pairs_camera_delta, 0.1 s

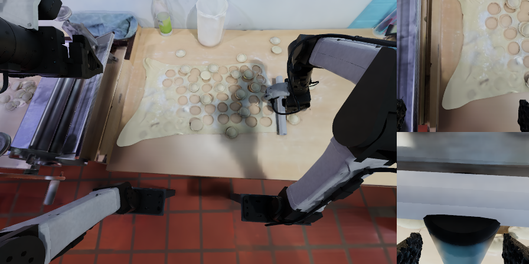R 363 -109 580, 42 37 83, 11 -93 36, 67. L -249 -132 312, 5 -15 99, 100 4 -5, 94. Camera 553, -3 -34 -94

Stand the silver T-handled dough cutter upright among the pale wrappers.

R: position x=-3 y=+3 z=+9 rotation rx=+0.9 ry=+0.0 rz=+0.0 grip=-6
